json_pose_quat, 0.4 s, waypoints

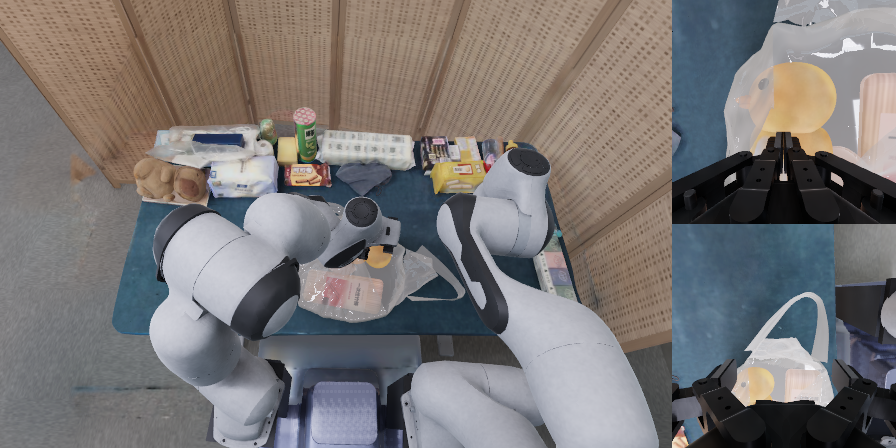R 329 -245 312, -1 3 -100, -100 2 1, 85. L 403 -34 113, 23 -11 -97, -97 8 -24, 1. Camera -83 35 1160, 46 2 -89, 9 -100 2
{"right": {"position": [0.329, -0.245, 0.312], "rotation": [0.006, -0.699, 0.715, 0.015], "gripper": 0.085}, "left": {"position": [0.403, -0.034, 0.113], "rotation": [0.050, -0.666, 0.735, -0.121], "gripper": 0.001}}

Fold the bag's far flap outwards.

{"left": {"position": [0.440, -0.049, 0.121], "rotation": [0.050, -0.666, 0.734, -0.119], "gripper": 0.000}}
